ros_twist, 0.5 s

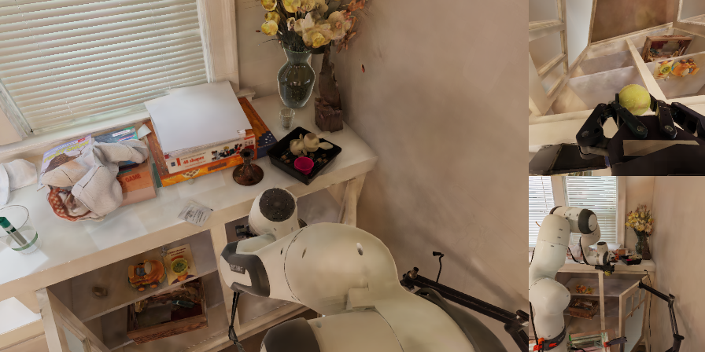R 586 -324 -57, 40 -18 -90, 43 90 1, 62. Camera 150 3 749, 54 -43 -72, -62 -79 0

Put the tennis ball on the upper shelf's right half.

twist: {linear: {x: -0.002, y: -0.013, z: -0.121}, angular: {x: 0.00, y: 0.00, z: 0.00}}
gripper: {position: 0.023}
